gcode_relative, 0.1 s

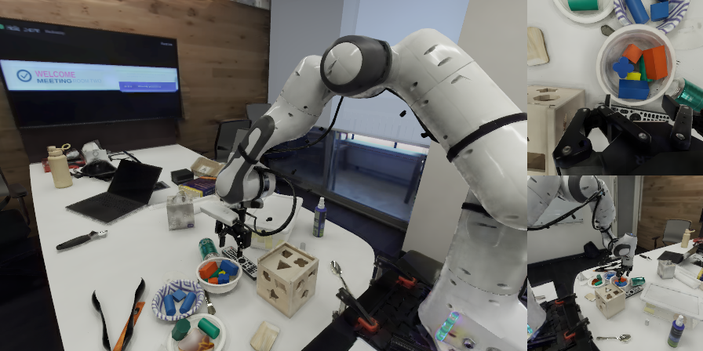R 597 164 118, -4 17 -98, 98 18 0, 80. Camera -15 572 669, 70 -63 -35, -66 -75 3

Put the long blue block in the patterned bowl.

G91 G1 X0.3 Y0.8 Z-2.6 A0.0 B0.0 C-0.2 S81.1
